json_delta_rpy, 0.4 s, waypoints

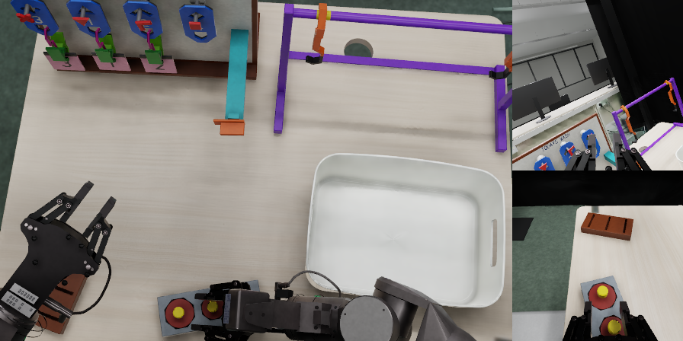R 180 88 56, 2 87 -50, 100 -2 0, 34. L 269 186 338, 79 -56 26, -47 -82 -33, 21. Camera 124 9 975, 28 2 -96, 7 -100 0

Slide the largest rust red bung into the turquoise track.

{"right": {"position": {"x": -1.3, "y": 31.9, "z": -17.1}, "rotation": {"roll": 0.0, "pitch": -0.1, "yaw": 0.1}, "grip": 0.50}, "left": {"position": {"x": -0.1, "y": 0.0, "z": -0.1}, "rotation": {"roll": 0.0, "pitch": -0.1, "yaw": 0.0}, "grip": 0.31}}
